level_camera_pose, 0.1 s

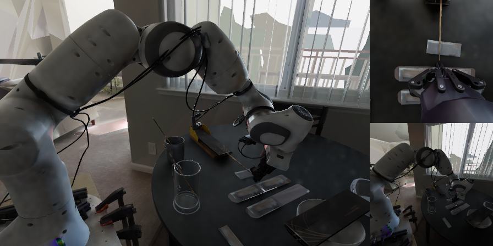R 293 535 696, -16 93 32, 90 0 44, 11. Camera 562, 0 39 92, 100 -1 0
R573634424484593532590500544011

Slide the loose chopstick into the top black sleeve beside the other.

R571634427484593532590500544000
